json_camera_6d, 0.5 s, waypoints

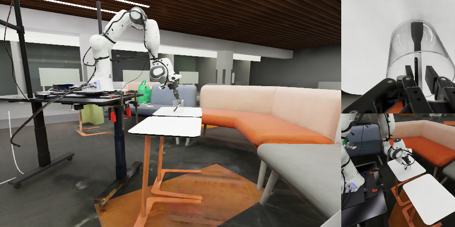R 67 -85 1420, 34 93 16, 3 -18 98, 25. Camera 256, 0 -98 -19
{"arm": {"position": [0.067, -0.085, 1.420], "rotation": [-0.941, 0.327, 0.086, 0.029, -0.176, 0.984], "gripper": 0.025}}

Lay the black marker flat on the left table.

{"arm": {"position": [0.070, -0.077, 1.420], "rotation": [-0.938, 0.333, 0.092, 0.032, -0.183, 0.983], "gripper": 0.024}}
